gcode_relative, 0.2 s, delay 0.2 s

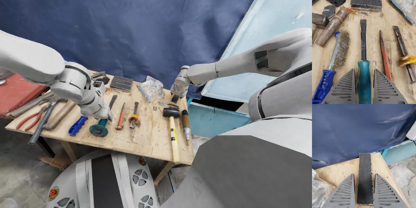R 411 -551 25, 41 -43 -80, -73 -68 0, 57. L 309 -42 36, 30 -24 -92, -45 -89 8, 55. Base. Head -27 47. Camera -114 -3 577, 59 -44 -68, -40 -89 23

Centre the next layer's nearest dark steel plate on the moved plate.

T1 G91 G1 X-5.9 Y0.5 Z6.5 A0.1 B0.9 C0.0 S58.4
T2 G91 G1 X-1.7 Y0.3 Z9.9 A0.2 B0.3 C0.2 S55.2
